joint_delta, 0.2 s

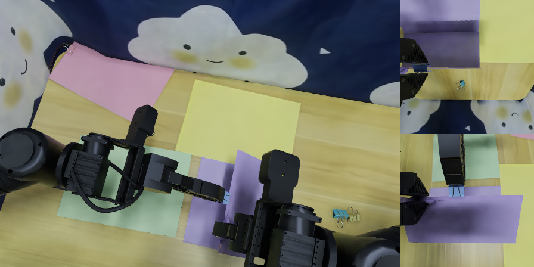R joints -79 -46 97 -158 -156 -27 -76, 180 -15 156, 0 29 -96, -3 -96 -29, 9. L joints -20 71 -39 -139 150 31 38, 244 17 169, -2 -78 -63, -2 -63 78, 16. Camera 174 33 793, 29 6 -96, 19 -98 0

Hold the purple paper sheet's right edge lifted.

R500500500498500500500491 L500480490504491495510499
